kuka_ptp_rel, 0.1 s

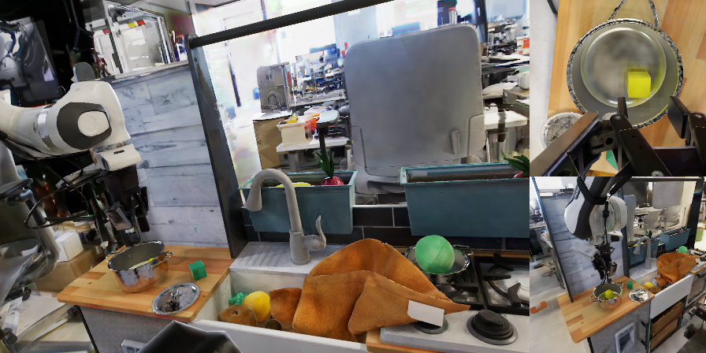R joints 37 67 -27 -70 31 129 80, 700 232 113, -1 -1 -100, 97 24 -1, 44. Camera 171 -366 420, 86 41 -30, 37 -91 -18

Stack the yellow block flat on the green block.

PTP_REL {A1 -0.31, A2 0.86, A3 0.19, A4 0.65, A5 0.13, A6 0.29, A7 -0.03}
GRIP(42.9)
